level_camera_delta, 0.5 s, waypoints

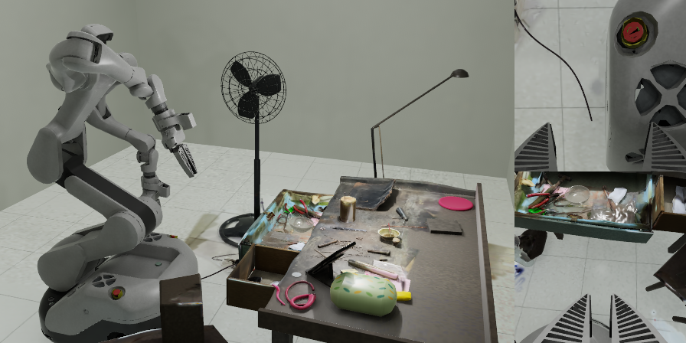R -236 649 1772, 41 91 -9, -22 0 -98, 25. L -498 1087 2264, 0 100 0, -30 0 -95, 119. Base. Camera 791, 0 34 94, 100 0 0

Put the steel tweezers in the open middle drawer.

R500501499500500500499 L500499500500500499500 B525500500
